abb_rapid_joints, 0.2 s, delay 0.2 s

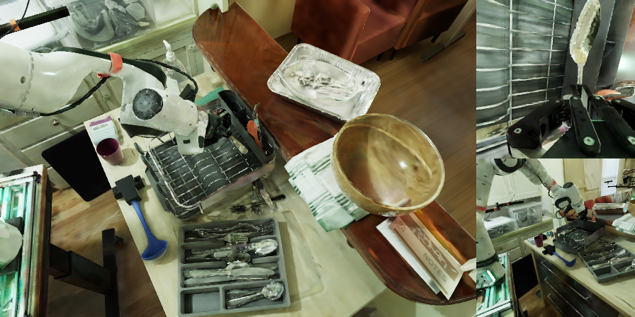R joints 9 28 2 -110 38 172 41, 743 127 188, 54 23 -81, 74 33 58, 8. Camera 636 -406 960, 13 49 -86, 97 -25 1
MoveAbsJ [9.4,28.3,2.5,-109.7,38.4,171.8,40.6], vmax, fine, tool0;
g_MoveTo 8.2;

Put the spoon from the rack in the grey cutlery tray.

MoveAbsJ [0.5,21.8,3.4,-113.1,36.2,159.8,26.1], vmax, fine, tool0;
g_MoveTo 0.1;
